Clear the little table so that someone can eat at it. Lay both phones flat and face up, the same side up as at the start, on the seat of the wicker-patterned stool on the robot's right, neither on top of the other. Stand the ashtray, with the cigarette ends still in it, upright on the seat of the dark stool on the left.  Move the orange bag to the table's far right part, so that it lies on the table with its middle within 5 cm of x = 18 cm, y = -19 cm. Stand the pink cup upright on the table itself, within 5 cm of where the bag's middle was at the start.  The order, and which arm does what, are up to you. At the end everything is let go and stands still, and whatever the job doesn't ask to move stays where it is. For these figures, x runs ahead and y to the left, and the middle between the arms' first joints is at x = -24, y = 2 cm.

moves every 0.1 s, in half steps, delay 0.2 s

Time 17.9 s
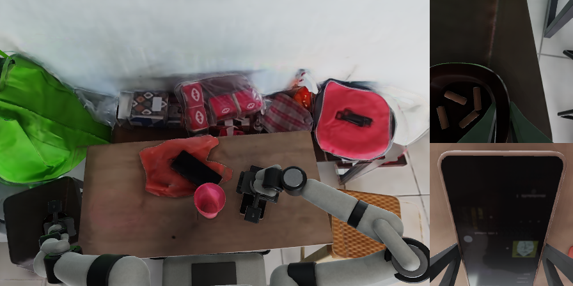C566 R531755318502600507403500526079e599680262 L350827306484588545597506522013e405713260

L496500496
L496500496
L496500496
L498500496
hold
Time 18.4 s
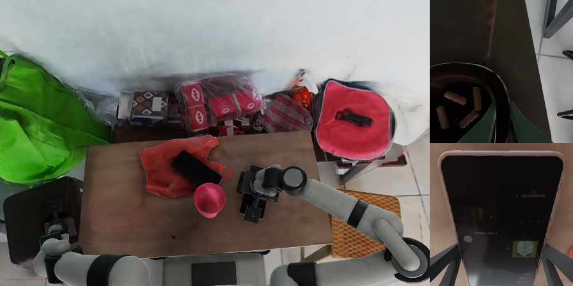C566 R531755318502600507403500526079e599680262 L350827306484588545598506521013e405714260

hold
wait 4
R518488505500502500490 L500500500500500500524
R536476512500506500490 L500500500500500500524
R553474520500510500490 L500500500500500500520
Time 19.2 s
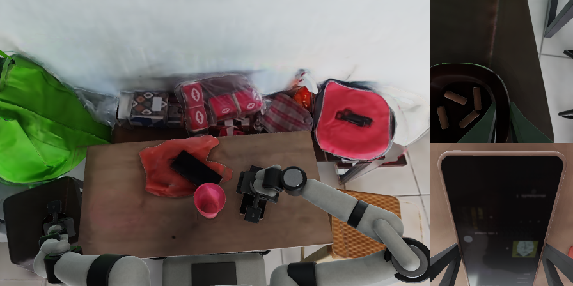C566 R531755318502600507403500526079e599681261 L350826306484588545598507521014e405714260

R563478525500510500490
R567484523500510500490 L506486492
R567486525502510500490 L509470484
R561488523504510498490 L505444482502502500505
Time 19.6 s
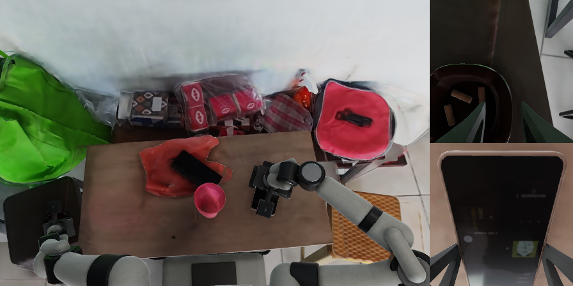C566 R542751321502600505405500531079e602685256 L350826305484588545598507520035e404712259

R557490521502510498490 L499424486506504500505
R545494516500506500490 L498428490506504500500
R543494516502506500490 L500430494508508498510
R541496514502506498490 L510428498510514496510
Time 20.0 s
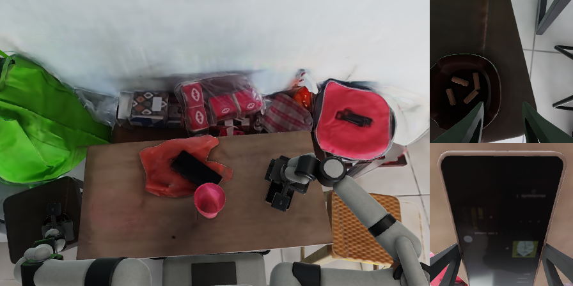C566 R553748324502600505407500537079e604689251 L353816301488588547599505516039e399700253

R545496516502506498490 L512424501510518494505
R532498511 L504444502506512496500
R534496512500506498490 L506446502506512496510
R540498510500506498490 L520438501506516494510
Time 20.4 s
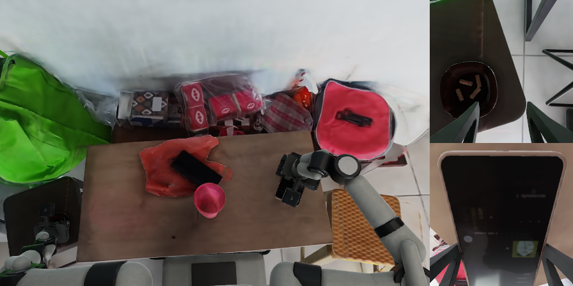C566 R561747327501600506409499541079e605692249 L355803300494585553600502508047e395687247

R547498512500508498490 L520426501508518494506
R530500507 L504444504508512496500
R532500507502506498490 L508446502508512494511
R540500508502506498490 L520440499506516492511
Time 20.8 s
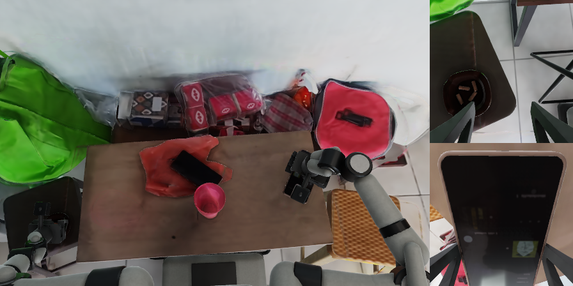C566 R568747329502600505411499545079e605693248 L358791300503582557600499497056e395677242

R550500510500508498490 L520426501508518492506
R534502506500506498490 L506444504508512496500
R532502503500506498490 L516450501506512496510
R540504504500508498490 L530444497506518492510
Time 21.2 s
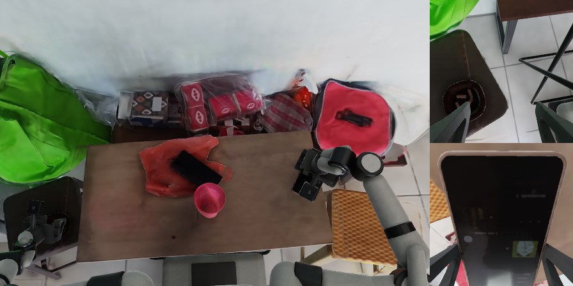C566 R576747330502600505413499549079e605694247 L361779301512579560599495487066e396670236

R550506506500510496490 L532430501508520492506
R534506502500506498490 L514450503506512496500
R532506499500506498490 L526456501506512496508
R540510498500508498490 L542450500508516494508
